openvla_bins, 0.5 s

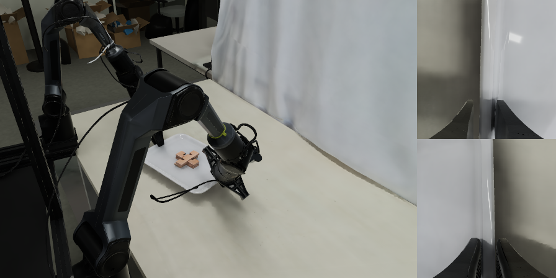R 37 108 961, -12 33 94, 61 77 -19, 9. L -158 8 1107, 35 92 16, 65 -12 -75, 9. Camera 656, 0 -84 -55

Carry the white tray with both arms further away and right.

175 126 126 129 127 127 0 175 126 125 128 128 128 0
